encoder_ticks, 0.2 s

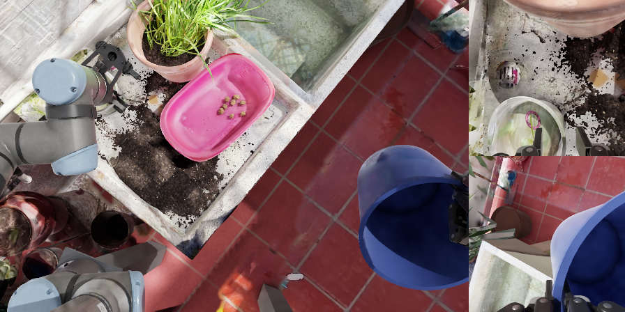R joints -67 -70 -101 -73 79 110, 482 -294 433, 46 0 -89, -89 -1 -46, 12. L joints -66 -89 -128 -36 93 43, 488 392 123, 24 17 -96, -29 -93 -23, 37. Camera 319 1 960, 15 6 -99, 36 -93 0
1290,1253,900,1213,2952,3302,12,1294,1030,595,1635,3110,2535,37

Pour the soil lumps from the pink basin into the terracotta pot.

1290,1253,900,1213,2952,3302,0,1117,1003,558,1767,3138,2438,36
